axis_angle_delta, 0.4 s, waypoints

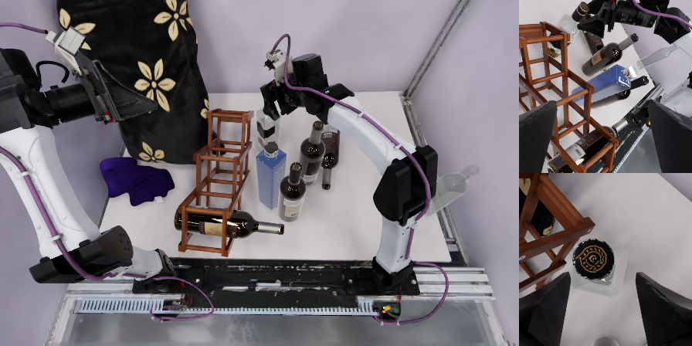R 472 -5 243, 62 59 -52, 68 -73 -1, 64. L 275 263 453, 61 -75 -25, -50 -62 61, 84. Camera -112 13 853, 49 3 -87, 1 -100 -3

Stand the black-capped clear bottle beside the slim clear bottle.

right position: 0.8 1.1 0.4; rotation: 0.35 -0.94 -0.04 1.6; gripper: 6.4
left position: 0.0 0.0 0.0; gripper: 8.4
